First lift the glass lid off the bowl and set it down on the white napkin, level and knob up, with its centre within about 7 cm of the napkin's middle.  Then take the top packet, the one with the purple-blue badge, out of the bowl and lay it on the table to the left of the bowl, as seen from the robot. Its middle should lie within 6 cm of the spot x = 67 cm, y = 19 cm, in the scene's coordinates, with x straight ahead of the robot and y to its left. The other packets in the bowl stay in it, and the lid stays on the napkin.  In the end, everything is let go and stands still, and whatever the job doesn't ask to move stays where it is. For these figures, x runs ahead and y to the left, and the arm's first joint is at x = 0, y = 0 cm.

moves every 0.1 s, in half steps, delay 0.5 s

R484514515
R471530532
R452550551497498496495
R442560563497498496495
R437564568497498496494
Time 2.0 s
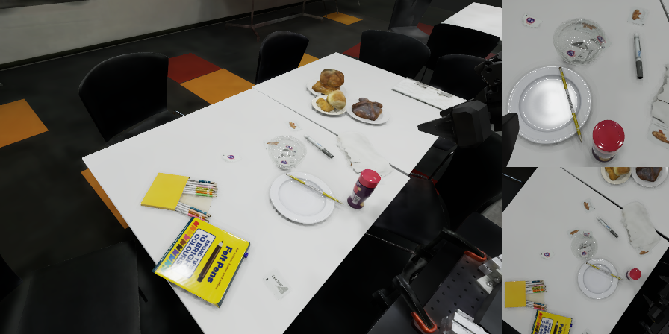C545 R588560358453566559579502561086

R435562569
R436562571500498498493
R434562571498498498500
R435564569497498496494
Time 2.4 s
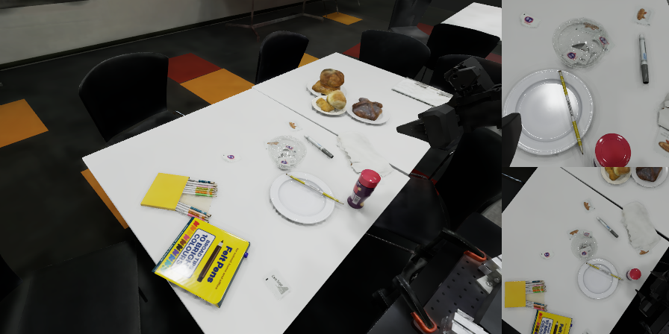C545 R582568365453567557578502562080

R435562569
R435562569500498498495
R436562571498498498500
R435562569497498496495
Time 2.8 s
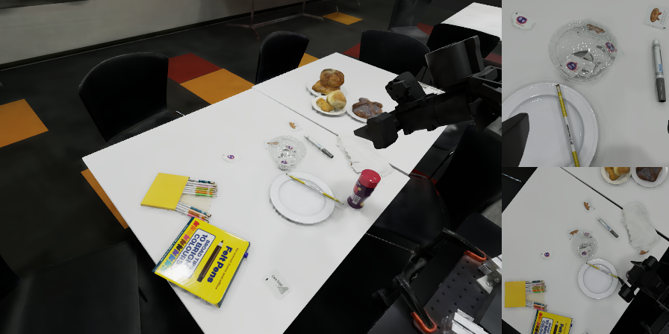C545 R569581379454569556578502563073

R435562569
R447552556500498498500
R457540544
R478518524
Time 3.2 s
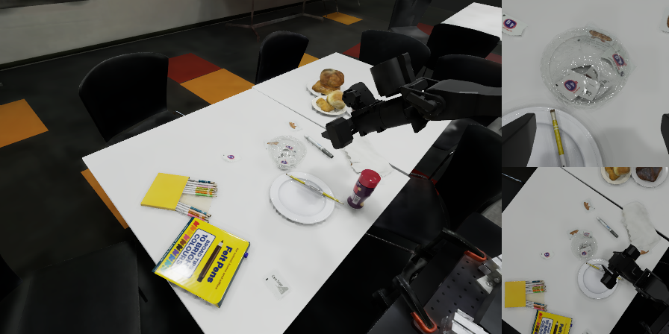C545 R556595393455571554577501563066

R491506508
R498500498
hold
hold
